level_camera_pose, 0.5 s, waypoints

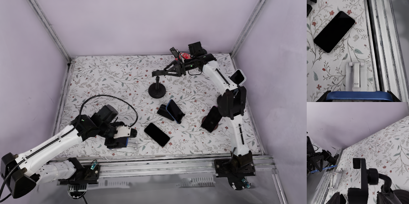R 74 750 572, -96 19 -22, -9 54 84, 46. L -129 816 227, 55 83 -5, -8 -1 -100, 71. Camera 971, 0 89 46, 100 -1 0
R519688393404519478491554584046 L468704307555583495492499400071

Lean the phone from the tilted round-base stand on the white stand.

R527686394405520478492554584047 L469713308563578496493500400029
